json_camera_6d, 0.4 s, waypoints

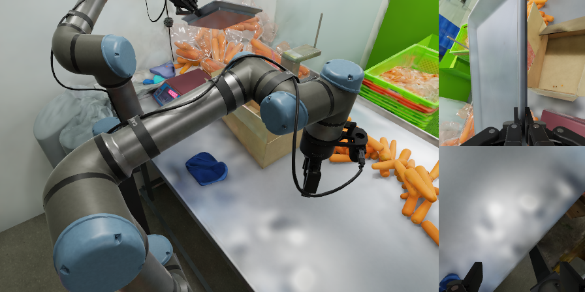R 219 91 764, 0 73 68, -23 66 -71, 88. L -88 -565 1284, 74 45 51, -45 88 -12, 7. Camera 991, 0 -73 -69
{"right": {"position": [0.219, 0.091, 0.764], "rotation": [0.974, 0.157, -0.164, -0.227, 0.664, -0.712], "gripper": 0.088}, "left": {"position": [-0.088, -0.565, 1.284], "rotation": [0.503, 0.136, -0.854, -0.449, 0.885, -0.124], "gripper": 0.007}}

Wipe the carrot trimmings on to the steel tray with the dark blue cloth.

{"right": {"position": [0.219, 0.091, 0.764], "rotation": [0.974, 0.157, -0.164, -0.227, 0.665, -0.712], "gripper": 0.087}, "left": {"position": [-0.210, -0.575, 1.336], "rotation": [0.577, 0.477, -0.663, -0.396, 0.873, 0.283], "gripper": 0.000}}
